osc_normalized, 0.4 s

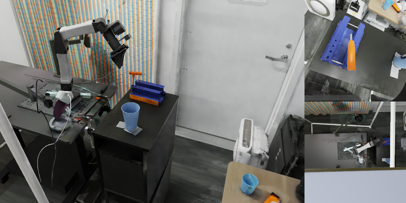R 335 117 209, 60 -3 -80, 33 -90 28, 60. Camera 982 -1000 872, -30 76 -58, 93 38 2

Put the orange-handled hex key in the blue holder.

[-0.003, -0.002, 0.010, 0.002, -0.013, -0.002, -0.63]
